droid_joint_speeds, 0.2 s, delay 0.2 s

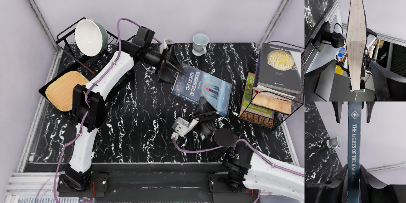R joints 63 39 24 16 42 -73, 229 -148 282, 93 37 2, 9 -29 95, 18. L joints -30 127 124 -46 70 -51, 333 -78 291, -26 -93 -27, 6 -29 96, 62. Camera -172 10 975, 50 1 -86, 1 -100 -1

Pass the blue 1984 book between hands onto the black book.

[0.00, 0.00, 0.00, 0.00, 0.00, 0.00, 1.00, 0.29, 0.18, 0.64, -0.97, 0.15, 0.87, 0.28]
